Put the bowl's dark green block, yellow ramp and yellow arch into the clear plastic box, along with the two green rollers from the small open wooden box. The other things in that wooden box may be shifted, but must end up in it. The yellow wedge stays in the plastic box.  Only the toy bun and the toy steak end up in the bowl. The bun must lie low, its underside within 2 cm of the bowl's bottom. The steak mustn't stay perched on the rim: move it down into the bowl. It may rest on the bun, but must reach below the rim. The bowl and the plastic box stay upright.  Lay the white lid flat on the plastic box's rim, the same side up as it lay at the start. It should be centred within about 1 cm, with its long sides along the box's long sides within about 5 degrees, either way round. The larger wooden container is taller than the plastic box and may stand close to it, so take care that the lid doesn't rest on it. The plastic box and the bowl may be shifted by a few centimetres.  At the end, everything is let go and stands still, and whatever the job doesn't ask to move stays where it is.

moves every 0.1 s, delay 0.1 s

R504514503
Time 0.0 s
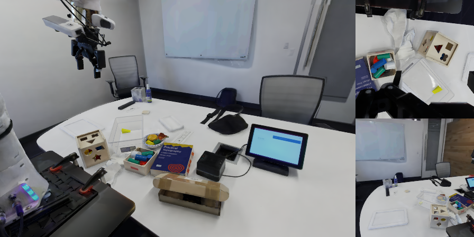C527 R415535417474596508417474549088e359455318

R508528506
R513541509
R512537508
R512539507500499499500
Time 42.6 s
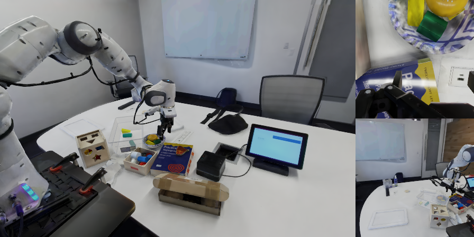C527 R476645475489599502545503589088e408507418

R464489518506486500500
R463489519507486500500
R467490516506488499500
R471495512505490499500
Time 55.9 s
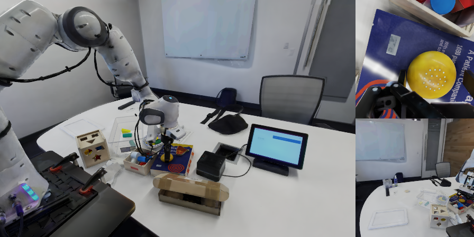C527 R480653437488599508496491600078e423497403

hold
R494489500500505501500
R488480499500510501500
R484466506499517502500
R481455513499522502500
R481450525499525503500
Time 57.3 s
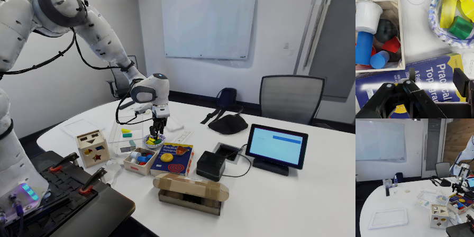C527 R469631458488599511549496587055e406485407

R496516541498520502500
R499519534498517502500
R499526534498517502500
R500528532498517502500
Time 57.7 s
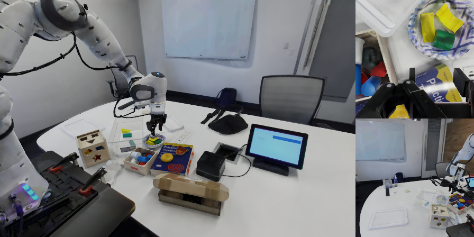C527 R465632468488598513565498576055e404488411

R501529530498517502500
R503524524498512501500
R503523519499510501500
R503522515499509501500
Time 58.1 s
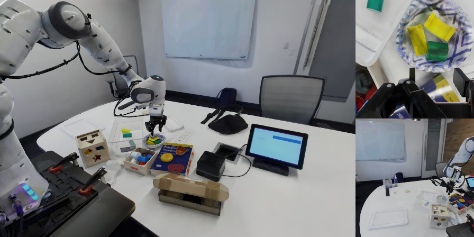C527 R464638475488598513575501566055e403494415

R503521513499509501500
R503520511499508500500
R502518511500506500500
R502517510500506500500
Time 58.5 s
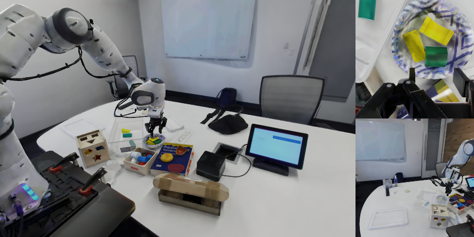C527 R463641478487598513580502560055e402498417

R503517510500506500500
R503517510500506500500
R504516510500505500500
R504513509500503499500
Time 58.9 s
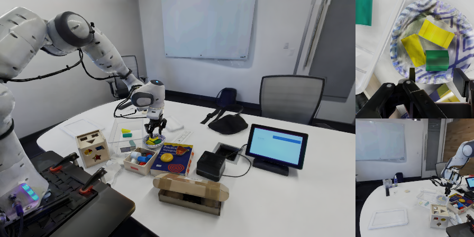C527 R462644479487598514583503556055e402500418

R504511508
R504509507
R505508506
R505508505
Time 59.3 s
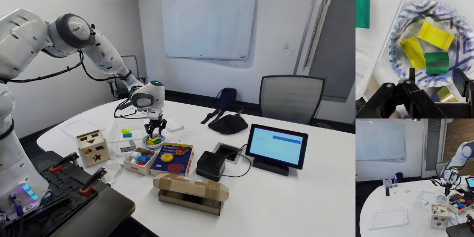C527 R462645480487598513583503555055e402501419

R505508504
R505506503
R504504502
R503501501
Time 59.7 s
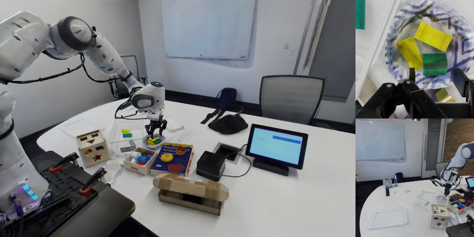C527 R462647481488598513584503555055e402503419

hold
hold
R499498500
R498498500
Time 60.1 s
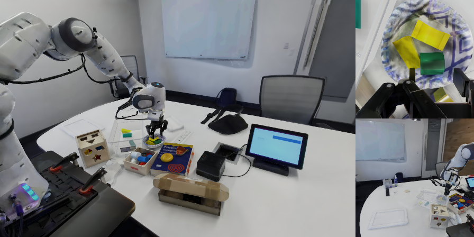C527 R464647481489598513584502554055e403504419

R497499500
R497498500
R498498499
R499498499
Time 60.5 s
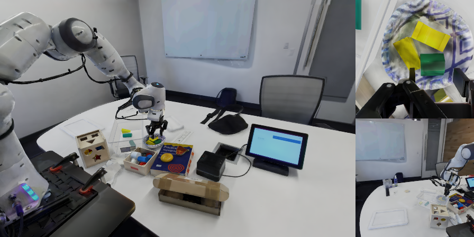C527 R463647481489598514584502554055e403504419

R499498498
R499498498
R498506502499495498500
R497513505498491495500
R498514505498490495500
R499519504498492496500
R501522503498495497500
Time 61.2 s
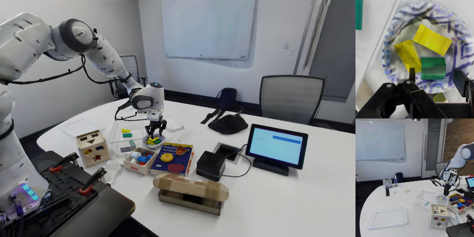C527 R462648482490599513581501558055e403505420

R503523503498496497500
R504521502498497497500
R504519502498497498500
R503518502499497498500
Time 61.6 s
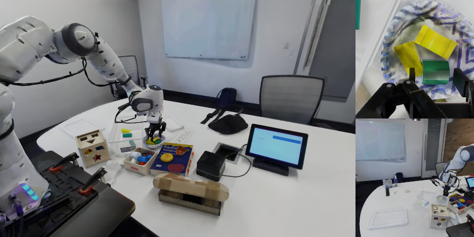C527 R461652483490599513581500559055e403507421

R503517502499497498500
R502517502499497498500
R502517502499498498500
R503514502
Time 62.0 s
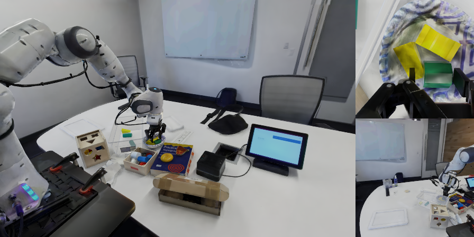C527 R461655483491599512580500560055e403509421

R504512502
R504509502
R504508502
R504507502
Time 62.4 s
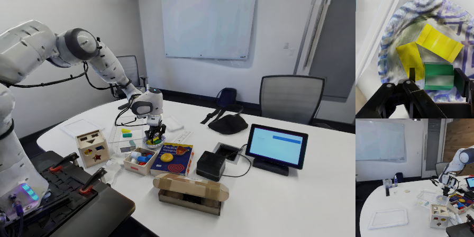C527 R461657483491599512580500560055e403511422

R503508501
R503507501499498499460
R503506500499498499460
R503503500499499499460
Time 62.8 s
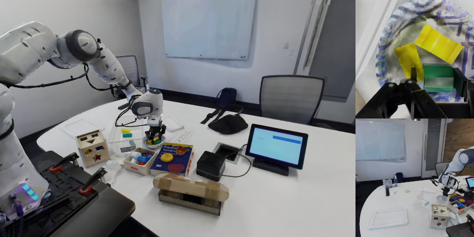C527 R461658483491599512580500560046e403512422

R502501499499499500460
R501499497499499500460
R501499497499499500460
R501499496499499500460
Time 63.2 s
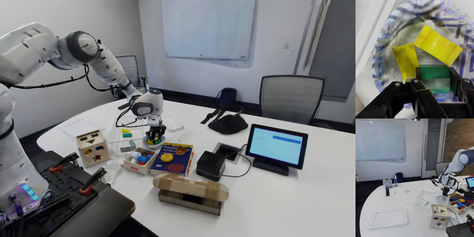C527 R461658484492599512579499561040e403513422

R501499496
R501499496
R501499496
R501499496
R501499497
R500499497
R499499498
R498499498
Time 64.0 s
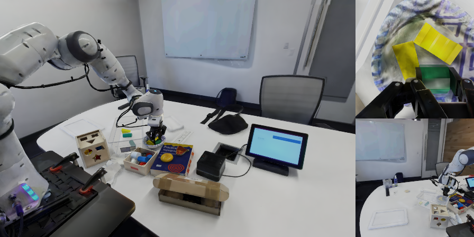C527 R462658484492599511579499561040e403513422

R498499499
R498499499
R498499499
R498499499
R498499499
R498499499
R498499499
R496493497
R495487495
R492474492500497500490
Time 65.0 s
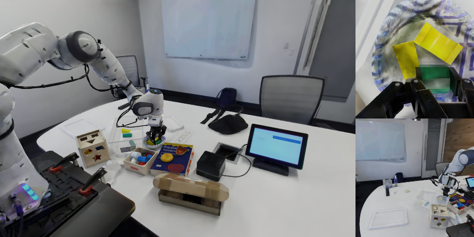C527 R462658483492599511579500561040e403513422

R489462489500493499490
R484443488500487499490
R479428488500482498490
R471419490499478498490
